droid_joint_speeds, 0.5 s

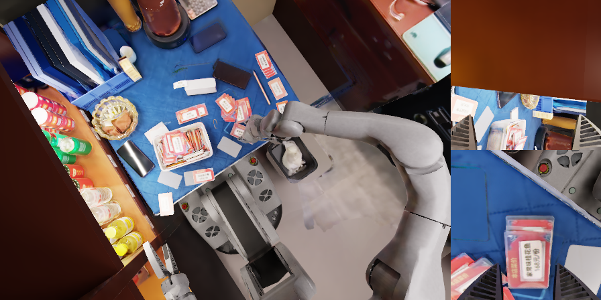R joints 15 -53 -126 -98 -76 44 11, 534 -229 38, 23 14 -96, -54 84 0, 63. L joints 154 -18 -14 -163 -98 21 25, 357 262 220, 92 0 -39, 39 2 92, 119. Camera 432 -63 1080, 8 -6 -100, -56 -83 0

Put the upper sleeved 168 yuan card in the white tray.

[-0.05, 0.04, 0.00, 0.05, 0.00, -0.04, 0.01, 0.47, 0.00, 0.00, 0.00, 0.00, 0.00, 0.00, 0.00, 0.01]
